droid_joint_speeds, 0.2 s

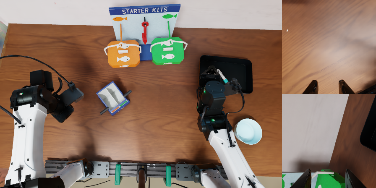R joints 10 76 43 10 25 77, 408 -265 230, 88 -30 -36, -44 -26 -86, 30. L joints 14 85 72 -78 0 54, 244 315 172, 0 1 -100, -65 -76 -1, 20. Camera 145 6 874, 25 1 -97, 3 -100 0

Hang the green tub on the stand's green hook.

[0.00, 0.00, 0.00, 0.00, 0.00, 0.00, 0.69, 0.00, 0.00, 0.00, 0.00, 0.00, 0.00, 0.79]
